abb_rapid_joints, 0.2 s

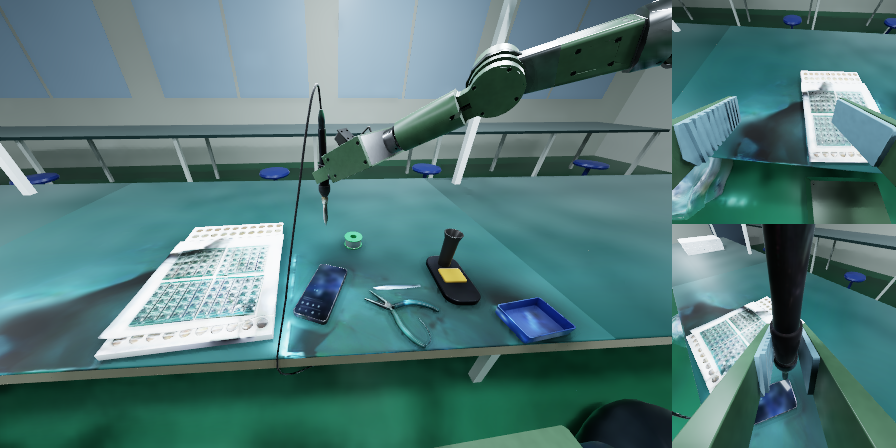R joints 65 78 -42 -99 135 15 20, 553 -35 247, 59 63 -50, 73 -68 0, 20. L joints -127 27 70 -139 -110 73 -54, 416 469 266, 78 1 -63, 1 -100 0, 86. Torso joints 430. Base. Head -6 30. Camera 129 -7 387, 85 -11 -52, -12 -99 0
T_ROB_R: MoveAbsJ [64.8,78.1,-41.6,-99.0,134.8,14.7,19.8], vmax, fine, tool0;
T_ROB_R: g_MoveTo 19.9;
T_ROB_L: MoveAbsJ [-126.5,27.1,70.4,-138.8,-109.9,72.9,-54.3], vmax, fine, tool0;
T_ROB_L: g_MoveTo 85.8;
Set_torso [429.7];
Set_base [0.0,0.0,0.0];
Set_head [-5.8,30.0];

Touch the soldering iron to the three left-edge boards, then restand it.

T_ROB_R: MoveAbsJ [65.9,69.5,-41.8,-102.3,133.9,18.3,15.9], vmax, fine, tool0;
T_ROB_R: g_MoveTo 0.0;
T_ROB_L: g_MoveTo 85.1;
Set_base [0.0,-0.1,0.0];
Set_head [-5.8,29.9];
